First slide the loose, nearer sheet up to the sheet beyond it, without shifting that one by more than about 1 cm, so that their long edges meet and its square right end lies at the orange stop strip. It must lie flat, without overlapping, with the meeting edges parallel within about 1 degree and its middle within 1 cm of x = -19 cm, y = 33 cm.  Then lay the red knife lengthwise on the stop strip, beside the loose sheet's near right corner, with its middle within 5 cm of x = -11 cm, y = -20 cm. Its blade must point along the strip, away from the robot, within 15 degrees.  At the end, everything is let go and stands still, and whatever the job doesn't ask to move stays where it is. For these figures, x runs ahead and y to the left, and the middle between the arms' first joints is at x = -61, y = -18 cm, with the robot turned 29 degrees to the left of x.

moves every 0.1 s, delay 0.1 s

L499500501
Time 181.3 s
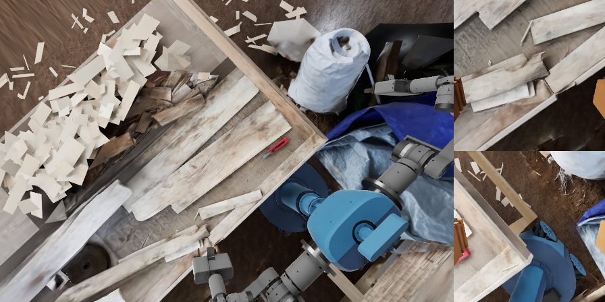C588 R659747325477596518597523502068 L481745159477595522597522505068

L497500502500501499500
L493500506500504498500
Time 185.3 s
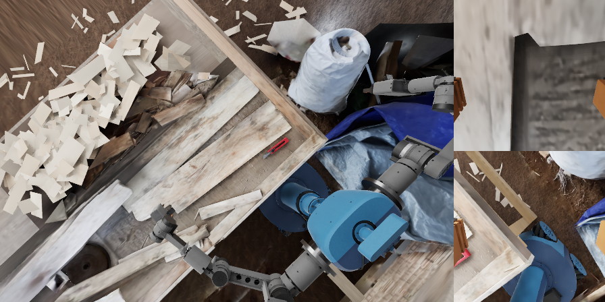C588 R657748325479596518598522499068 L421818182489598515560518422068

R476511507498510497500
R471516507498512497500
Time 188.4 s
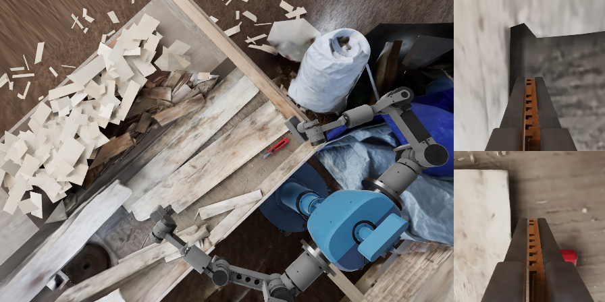C588 R590818289499600500562501421000 L420819181489598514560518422000

R499503500 L499502501501500501500
R500502500 L500502500
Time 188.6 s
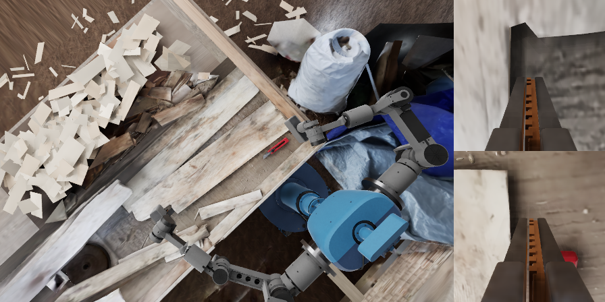C588 R590819289499600500561501421000 L420819182488598515559519421000

R500502500 L500503499
R500503500 L498503499
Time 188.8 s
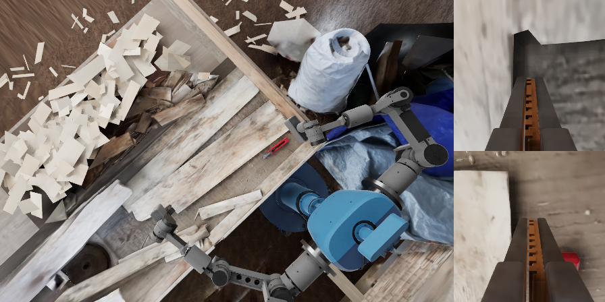C588 R590819289499600500561501421000 L420820181488598516559519422000

R500503500 L499502501
R500502499 L500502501
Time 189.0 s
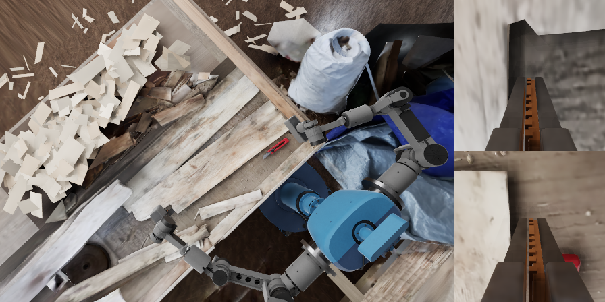C588 R590820289499600500561501421000 L419820181488598515560519422000

R500502500 L500503500
R499503500 L500502500
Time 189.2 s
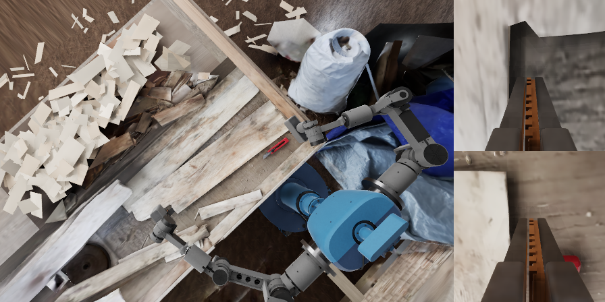C588 R590820289499600500561501421000 L419821181488598515560519422000

R499503500 L500502501
R500502500 L500503501
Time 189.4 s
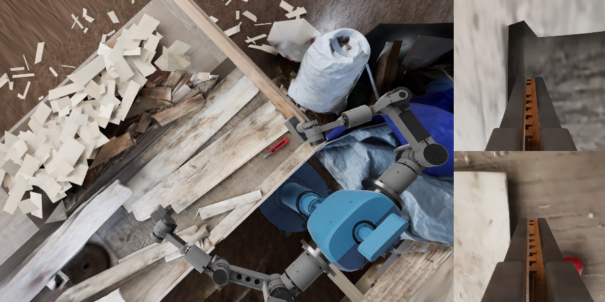C588 R590821289499600500561501421000 L419821181488598515560519422000

R500502500 L500503500
R500502500 L500502500
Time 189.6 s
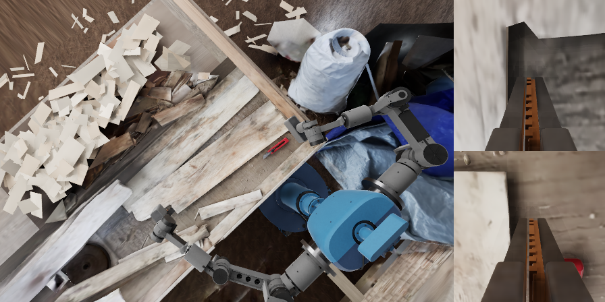C588 R590821289499600500561501421000 L419822181488598515560519422000

R500502499 L500502500
R500503500 L500503500
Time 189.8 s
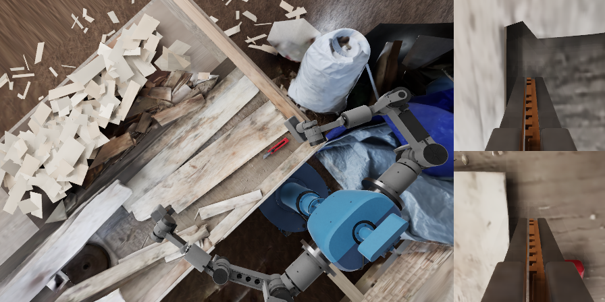C588 R590821289499600500561501421000 L419822181488598515560519422000

R500503500 L500503500
R500503500 L500502500
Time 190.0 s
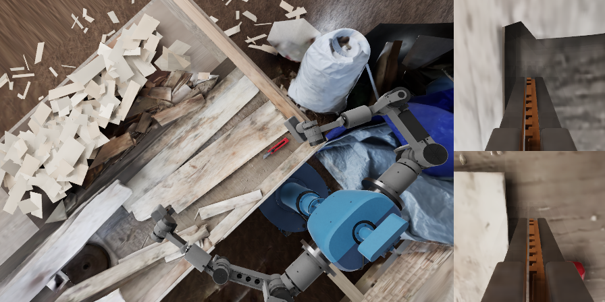C588 R590822289499600500561501421000 L419823181488598515560519422000

R499502500 L500502500
R499502500 L500502501
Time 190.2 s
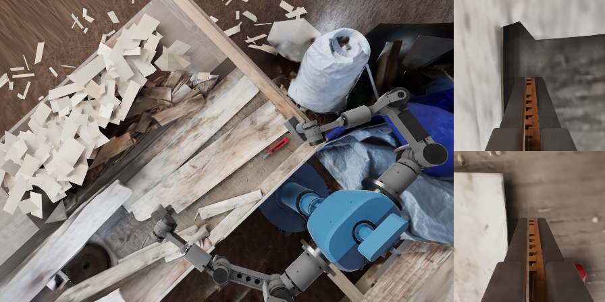C588 R590822289499600500561501421000 L419823181488598515560519422000

R500503500 L500503501
R500503500 L500503500
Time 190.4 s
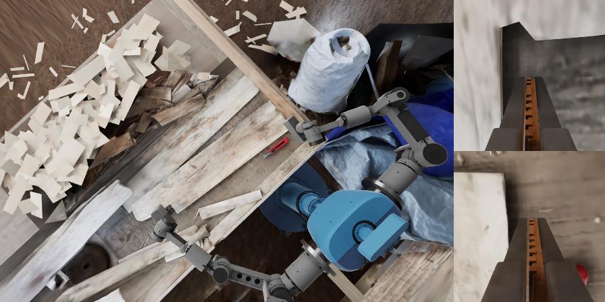C588 R590823289499600500561501421000 L419824181488598515560519422000

R500502500 L500502500
R500502500 L500502500
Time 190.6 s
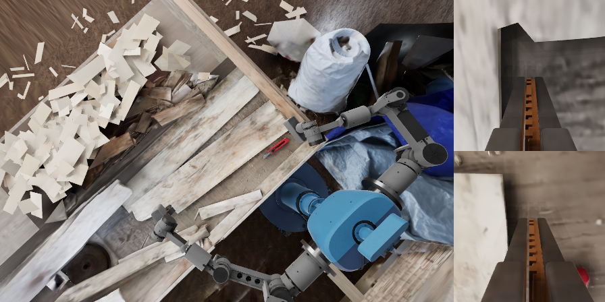C588 R590823289499600500561501421000 L419824181488598515560519422000

R500502500 L500503500
R500503500 L500503500
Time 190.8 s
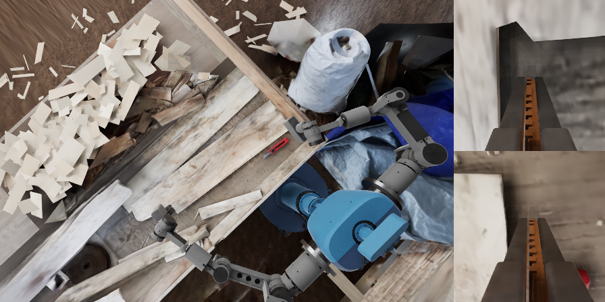C588 R590824289499600500561501421000 L419825181488598515560519422000

R500503500 L500502501
R500502500 L500502501
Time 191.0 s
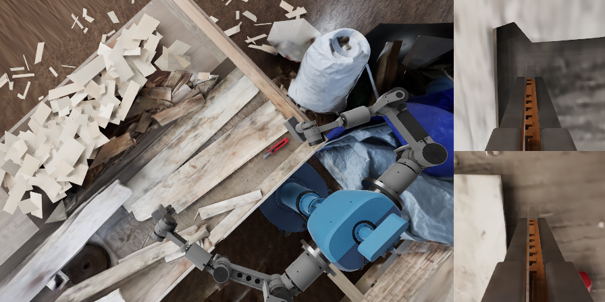C588 R590824289499600500561501421000 L419825181488598515560519422000

R499502500 L500502501
R499503500 L500503500
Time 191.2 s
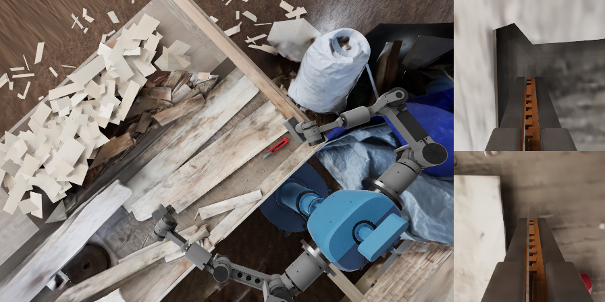C588 R590825289499600500561501421000 L419826181488598515560519422000

R500503499 L500503500
R500502499 L500502500
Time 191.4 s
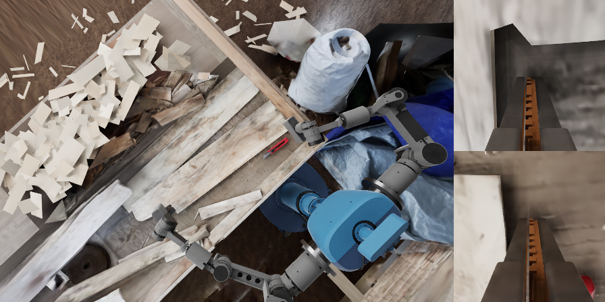C588 R590825289499600500561501421000 L419826181488598515560519422000

R500502500 L500502501
R500502500 L500503500
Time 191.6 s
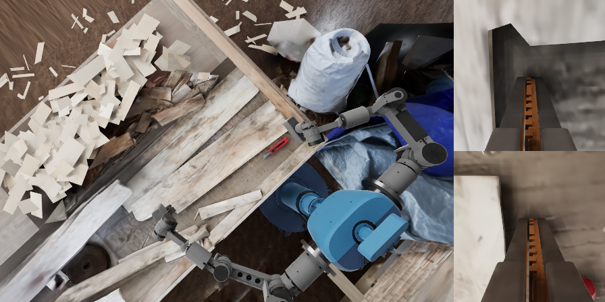C588 R590826289499600500561501421000 L419826181488598515560519422000

R500500500 L500500500
L500500500
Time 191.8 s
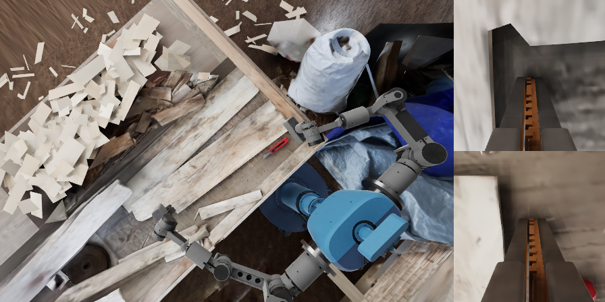C588 R590826289499600500561501421000 L419826181488598515559519422000

L500500500
L500499500
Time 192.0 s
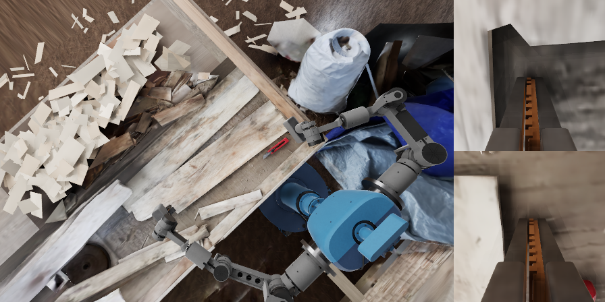C588 R590826289499600500561501421000 L419826181488598515559519422000

hold
hold
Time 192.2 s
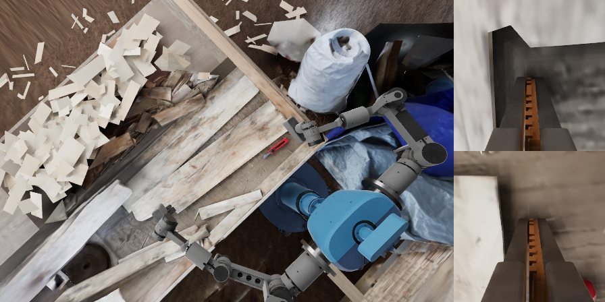C588 R590826289499600500561501421000 L419826181488598515559519422000

hold
hold
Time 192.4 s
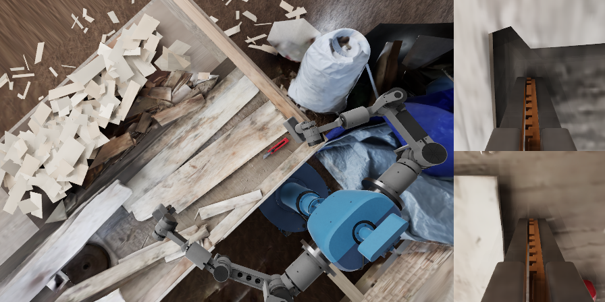C588 R590826289499600500561501421000 L419826181488598515559519422000

R500502500
R500502500
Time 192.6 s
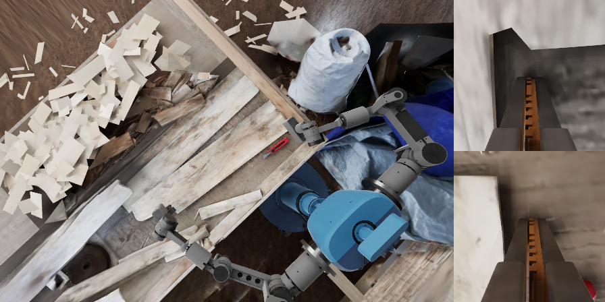C588 R590826289499600500561501421000 L419826181488598515559519422000

R500502500
R500500500
R500500500
R500500500
R500498500
R501498500
hold
R499499501 L501499504
R498497501 L502498507
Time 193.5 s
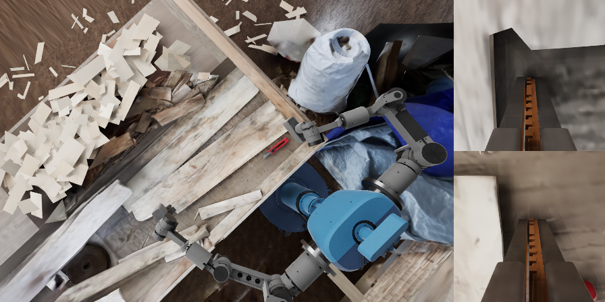C588 R590826289499600500561501421000 L419826181488598515559519422000

R498498501 L503499511
R498500502 L503500513501500501500
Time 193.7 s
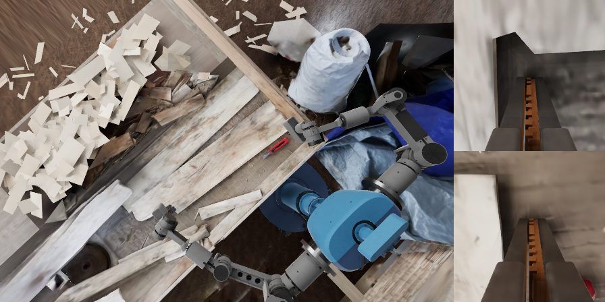C588 R590826289499600500561500421000 L420826183488598515560519422000

R500500502 L507500512500500500500
R502500502 L509500508
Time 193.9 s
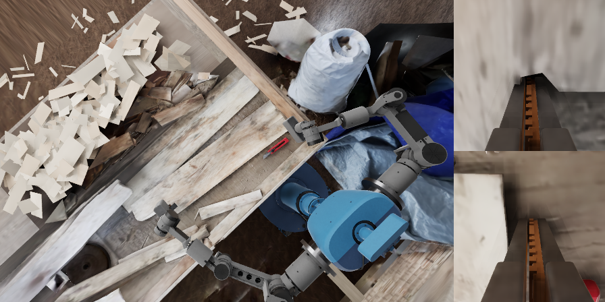C588 R589826289500600500561500421000 L421826187488598516559520422000

R503500502 L509500503498500498500
R503500502500499500500 L509500496496499497500
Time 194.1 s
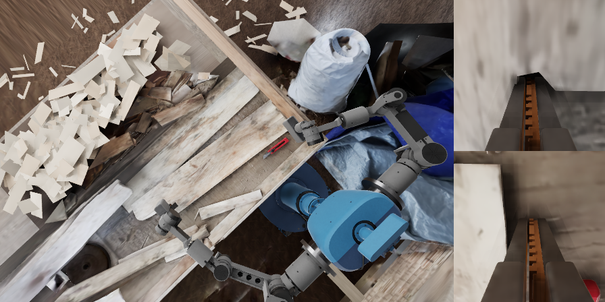C588 R590826290500600500561500421000 L422826187488598515560519422000

R503500503500498500500 L511500495496498497500
R503500503500498500500 L511500493496498497500
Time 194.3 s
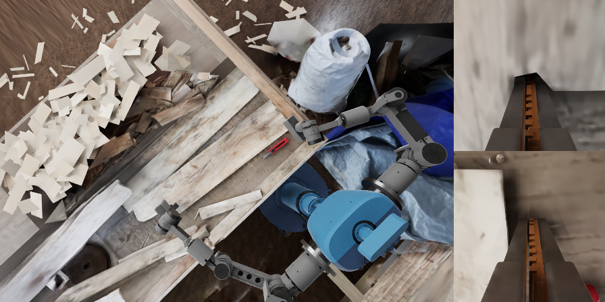C588 R590826290500600500562500421000 L424826185490599511561515423000

R503500502500498500500 L510500492496499496500
R503500502 L511500493496499496500
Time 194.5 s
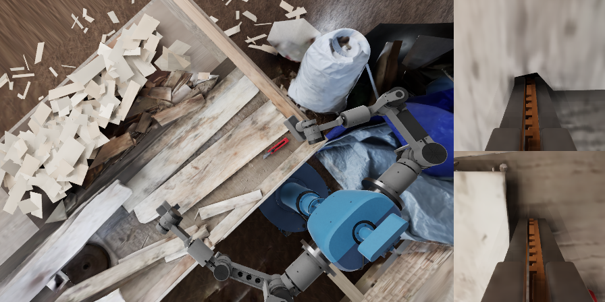C588 R591826291500600500563500422000 L426826183492599508563511423000

R501500502500499500500 L506500494498499498500
R500500503 L501500493499499499500
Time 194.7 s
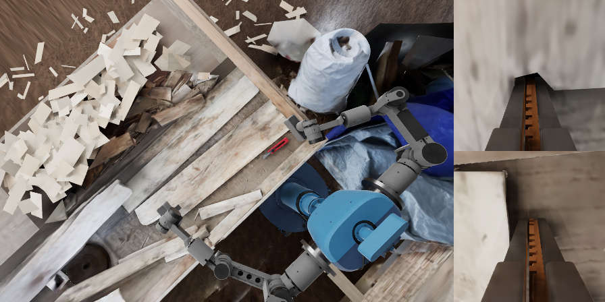C588 R591826291500600500564500423000 L428826182494600505564507423000

R498500505500499500500 L498499495500499500500
R495500507 L496500497501499501500
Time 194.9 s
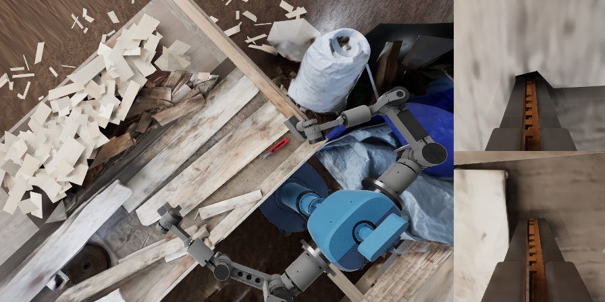C588 R591826292500600500565500424000 L429827181495600505564507423000

R493500509500499500500 L497500500
R493500510500498500500 L498500502501499500500
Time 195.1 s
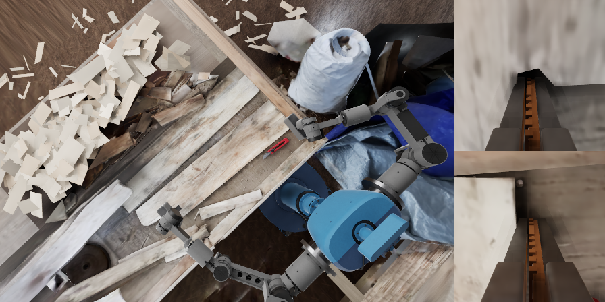C588 R590826294500600499565500424000 L428826181494600505565508424000

R493500510 L498499502501498500500
R492500511500498500500 L499499503501498501500
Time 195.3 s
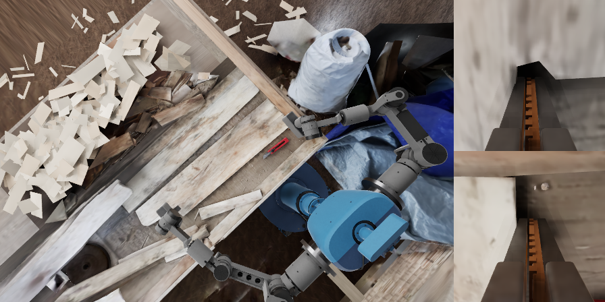C588 R589826296500600500566500425000 L428826181495600506566508425000

R495500506
R496499505 L500500501
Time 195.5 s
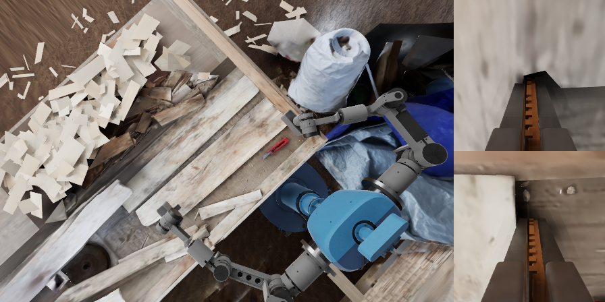C588 R588826298500600500567500426000 L428826182494600507566509425000

R495500508 L499500502500499500500
R496500506
